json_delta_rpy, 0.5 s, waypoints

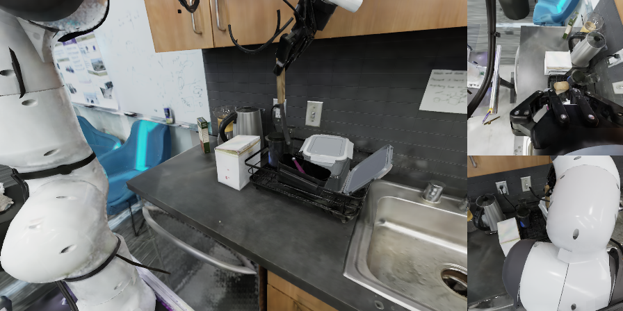R 485 -170 444, 8 56 -82, 100 -7 5, 27. Camera -64 -407 504, 71 53 -45, 57 -82 -7

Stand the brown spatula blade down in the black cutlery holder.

{"arm": {"position": {"x": 16.0, "y": 1.3, "z": -73.9}, "rotation": {"roll": -4.0, "pitch": -0.1, "yaw": -0.2}, "grip": 0.00}}
